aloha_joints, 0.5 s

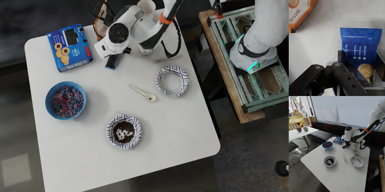R joints -46 37 32 -116 -66 141 -24, 579 -190 27, 7 -33 -94, -85 48 -23, 43. Camera 590 391 1126, -7 -28 -96, -97 26 0
[-0.800, 0.652, 0.559, -2.023, -1.150, 2.454, -0.426, 0.49]

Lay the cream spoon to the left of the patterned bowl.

[-0.820, 0.621, 0.579, -2.044, -1.134, 2.458, -0.458, 0.61]
